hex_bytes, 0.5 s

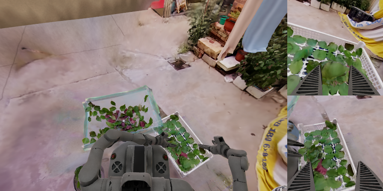R 539 1111 413, -15 82 56, 97 0 25, 119. L 304 1295 486, 77 61 16, 43 -33 -84, 76. Camera 1695, 1 77 64, 100 -1 0

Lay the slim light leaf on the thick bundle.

80080080080080080002E7AC76CA559B27FC8C3635
